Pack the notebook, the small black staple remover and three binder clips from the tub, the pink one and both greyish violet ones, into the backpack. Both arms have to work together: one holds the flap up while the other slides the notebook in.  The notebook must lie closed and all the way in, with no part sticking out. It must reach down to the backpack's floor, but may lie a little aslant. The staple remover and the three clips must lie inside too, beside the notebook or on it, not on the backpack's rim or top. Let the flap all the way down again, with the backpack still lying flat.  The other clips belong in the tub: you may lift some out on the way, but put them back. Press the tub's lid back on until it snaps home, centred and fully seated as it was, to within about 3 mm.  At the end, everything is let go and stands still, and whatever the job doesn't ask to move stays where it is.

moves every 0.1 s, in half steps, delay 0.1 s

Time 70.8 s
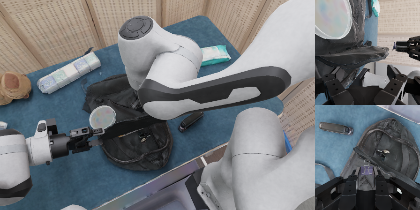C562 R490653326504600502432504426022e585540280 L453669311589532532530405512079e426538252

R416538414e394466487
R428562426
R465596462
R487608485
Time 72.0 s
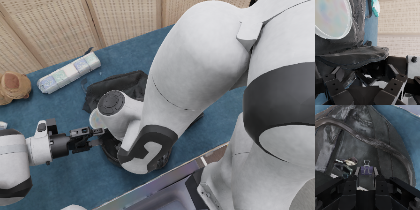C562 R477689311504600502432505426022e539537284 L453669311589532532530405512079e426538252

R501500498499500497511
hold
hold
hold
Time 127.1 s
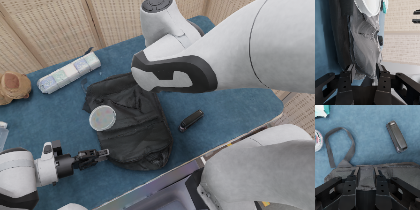C562 R509654361507599509531506405025e558535266 L452687299589533533530406512037e413547265

R509510572494448499495 L431496502
R507510571494448499500 L416488510
R506510573496448500494 L413484555504488491500
R508512574496448500500 L425484591507474484500
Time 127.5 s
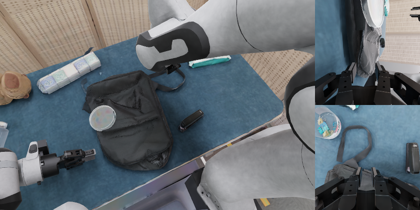C562 R511656376504600508565503424018e554534280 L435684303588532537529405512036e408549265

R506512573496450500495 L445492600508472482494
R506512573496450500500 L457496590506476487494
R504512572496448500495 L471492564504484491500
R507512571494448499500 L480496539503488493500
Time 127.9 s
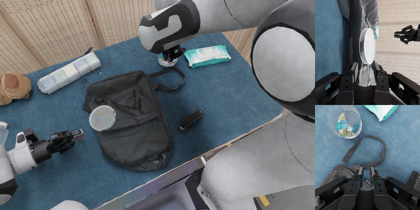C562 R512658390502600506589501455013e551536292 L426682322582521553518402511030e403554268

R506512573494450499493 L493500516502494496500
R506510573494450499500 L498504505
R506510573493448501495
R507512571493448501500
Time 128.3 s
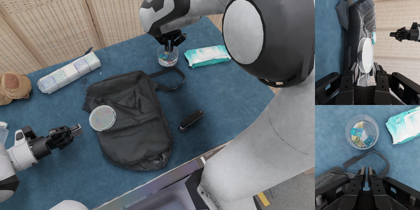C562 R514660405501600503600499492005e547540304 L425682324581519555516402511030e402555269

R508510565496456500494
R506510555496462500500
R501506536496472500500
R501504527497484501500
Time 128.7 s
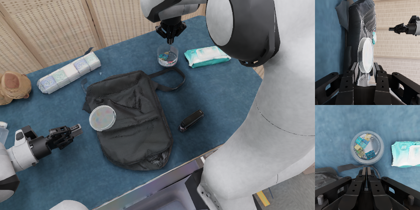C562 R515662416500600500598500521001e545544313 L425682324581519555516402511030e402555269

R501504512498492499500
hold
hold
hold
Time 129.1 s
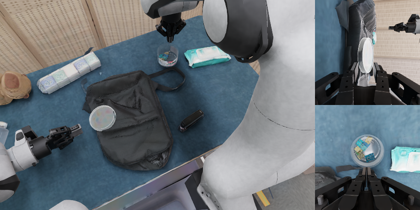C562 R515662418500600500597500524001e545545316 L425682324581519555516402511030e401555269

hold
hold
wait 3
L519514511496500505500
L539530525493500510500
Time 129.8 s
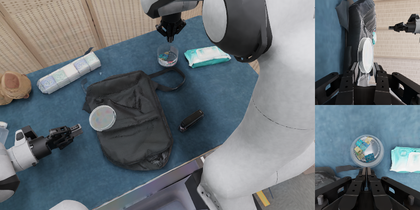C562 R515662418500600499597500524001e545546316 L425683324581520556517402512030e402555270

L545528527494502508500
L534516522
L514508513
L512510512
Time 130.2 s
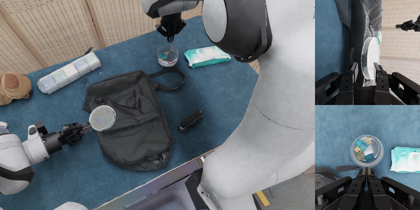C562 R515662418500600499597500524001e545546316 L433687328580525554520403514030e405555273

L511504509
L504502506
L497500501499500502470
L497500501499500502470
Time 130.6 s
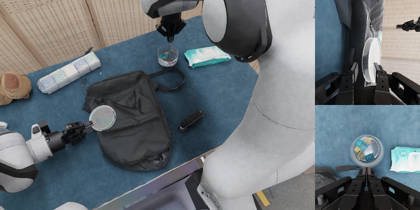C562 R515662418500600499597500524001e545546316 L434688330580525554520403514027e405556274

L497498501500500500473
L499504497497500501482
L499506497499500502482
L499506497499500502482
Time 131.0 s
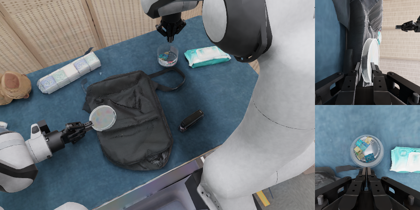C562 R515662418500600499597500524001e545546316 L434687330580524555520403514017e406555272

L499506497
L499506497
L499506497
L499506497
L501492498
L501478498
L507446499
L516424499
L519432498
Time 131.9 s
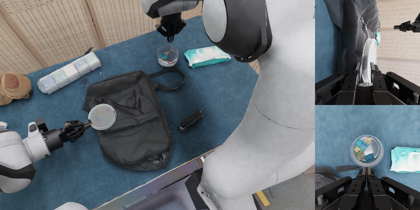C562 R515662418500600499597500524001e545546316 L435679330580525555521403514016e409550268

L512454497
L505484498
L503494499
L503496499
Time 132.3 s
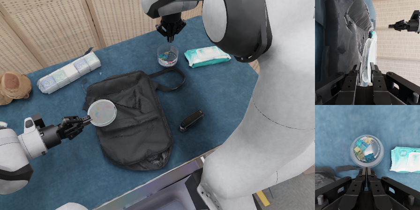C562 R515662418500600499597500524001e545546316 L437674330580525555521403514016e415545263

L500496500
L500496500
L500496500
L500496500
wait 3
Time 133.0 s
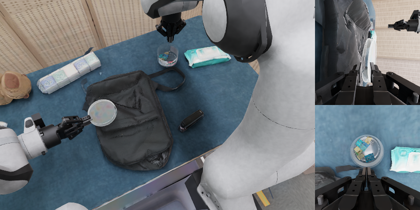C562 R515662418500600499597500524001e545546316 L437673330580525554521403514016e416545263

hold
L526488545498506504490
L552478589497512507490
L569474624496516509490
L563480617494514508490
L549486606495512506490
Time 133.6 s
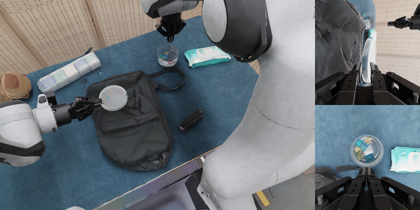C562 R515662418500600499597500524001e545546316 L449668350584531545527405514016e422545267

L551486609497512507490
L561492611497514507490
L560498613497514507490
L556506613498512505490
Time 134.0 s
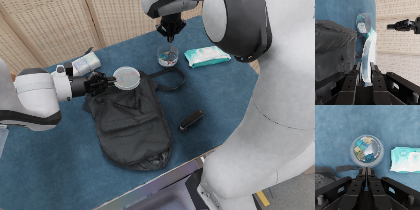C562 R515662418500600499597500524001e545546316 L461665372586536536533407513016e425550276

L556510613498510505490
L559520612496510505490
L559524612496510505490
L557526616498510505490
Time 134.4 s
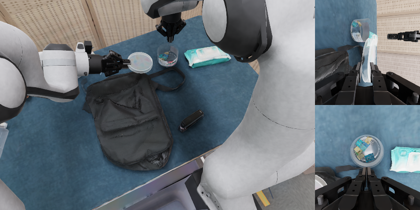C562 R515662418500600499597500524001e545546316 L474667395587540528538408512015e428562290

L556526613498508505490
L569526604498508504490
L580528596498508504490
L587526566
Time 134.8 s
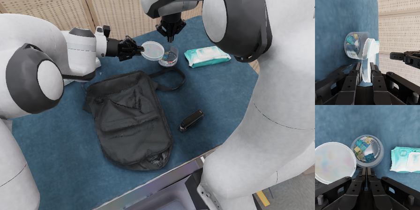C562 R515662418500600499597500524001e545546316 L488673415588543522541410511015e433577302

L584518543
L560512518
L536508517
L510504511
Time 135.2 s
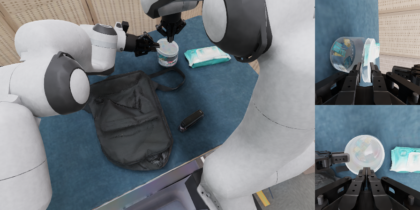C562 R515662418500600499597500524001e545546316 L502675421587544521543410511015e439585307

L502502505
hold
hold
R502522514 L501510503500498496490
R504544526 L503522503501498492490
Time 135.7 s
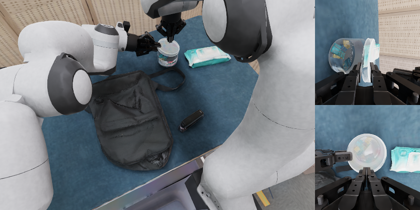C562 R515663418500600499597500524001e544547318 L502676421588543521542410511015e440587307

R505560537 L503524503503500493490
R503556537 L500516504
R502532521 L500504504
R499520506 L500506500
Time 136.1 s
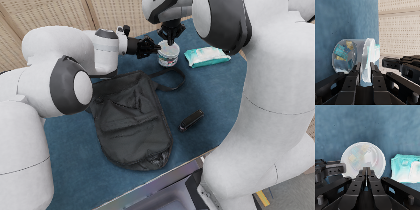C562 R517674425501600499597499524001e542552325 L502679422589540522539408510015e439590308

R498516499 L501508498
R498520499 L500504500
R498520499
R498516499
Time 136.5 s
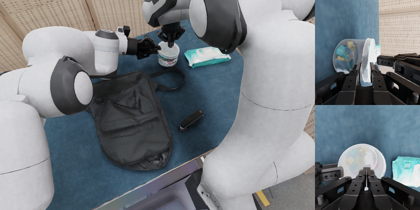C562 R517678425501600499597499524001e542554327 L502680422589540522539408510015e439591309

R496512498 L500494500500500500514
R496514498 L500488500500500500513
R498510499 L500488500500500500513
R498504499 L501494498500500500506
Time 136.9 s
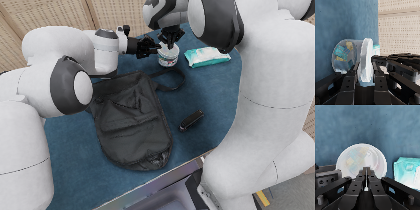C562 R516680425501600499597499524001e542554328 L502679422589540522539408510028e439590308

R498504499 L495498498
R498504499 L486498496
L481498494
L482498492
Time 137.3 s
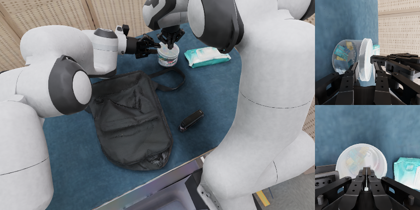C562 R516680425501600499597499524001e541555328 L500679422589540522539408510028e438589308

R498506499 L467490490
R496508498 L454482486
R496512498 L446478484500500500508
R496512498 L455482484500500500508
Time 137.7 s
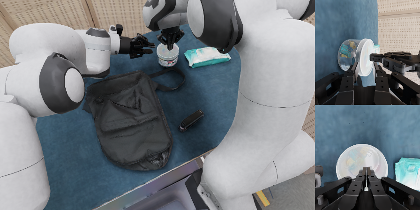C562 R516681425501600499597500524001e541555328 L492676420589540523538408510031e435586307

R497514497 L476492489499500502505
R495518496 L486494492
R496520494 L494496495
R496522494 L495500496
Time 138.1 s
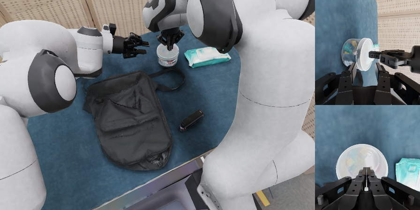C562 R516683424500600500597500524001e541555328 L488674419589540523539408510036e433583305

R497514497
R497514497
R497514497
R497514497
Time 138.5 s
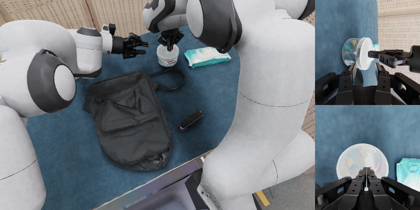C562 R516683424500600500597500524001e542554328 L488674418589541523539409510036e433583305

R498508499
R499500502
R504474502
R509450504
R514430504
R514434502
R509458500
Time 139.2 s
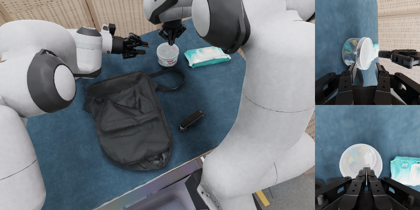C562 R518671425500600500597500524001e543552325 L488674418589541523539409510036e433583305

R507472499
R504488500
R504494500
hold
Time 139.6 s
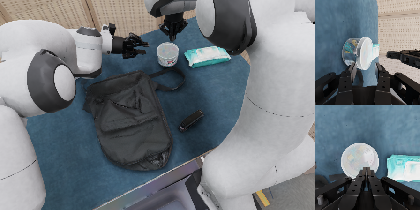C562 R519668425500600500597500524001e544550323 L488674418589541523539409510036e433582305

hold
R501454498500500500540 L482454496500500500516
R501410498500500500540 L464410492500500500516
R501388498500500500540 L451380487500502500529
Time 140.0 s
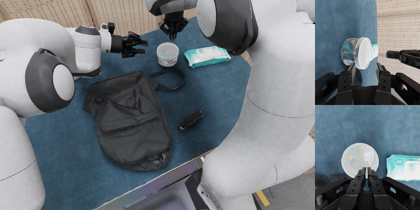C562 R518660426500600500597500524014e545549321 L485666418589540523539409510048e432578303

R503410497498500499540 L455390484500502500521
R503454499499500497540 L466418487498500499530
R502468501501500498540 L471426491498500499521
R501482498500500500540 L479446493500500500513
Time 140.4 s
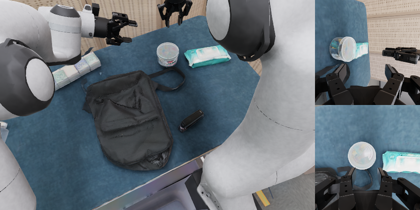C562 R518646426500600500597500524051e546545315 L476645416589540522539409511080e430567296

R502492496500500500534 L486466496
R503502499498502499525 L496492498
R500500500500502500515
R499500502500500500506
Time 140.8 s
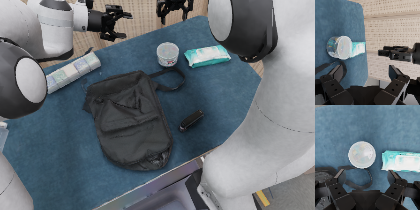C562 R519645425500600500597500524085e546545315 L475641415589540522539409510085e429564293

hold
hold
hold
hold
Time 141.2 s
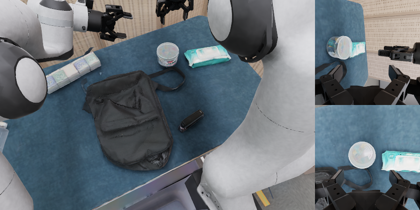C562 R519645425500600500597500524085e546545315 L475641415589540522539409511085e429564293

hold
hold
hold
hold
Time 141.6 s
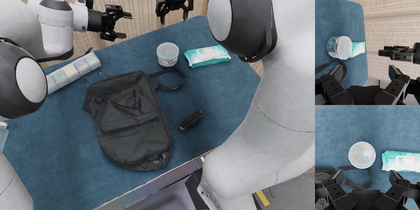C562 R519645425500600500597500524085e546545315 L475641415589540522539409510085e429564293

hold
hold
hold
hold
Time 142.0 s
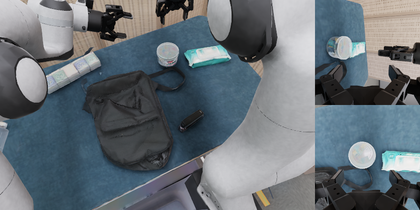C562 R519645425500600500597500524085e546545315 L475641415589540522539409510085e429564293

hold
hold
hold
hold
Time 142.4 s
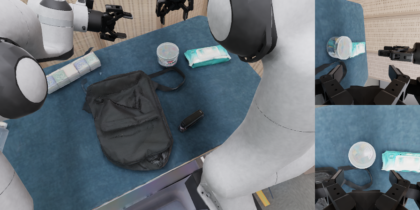C562 R519645425500600500597500524085e546545315 L475641415589540522539409510085e429564293

done
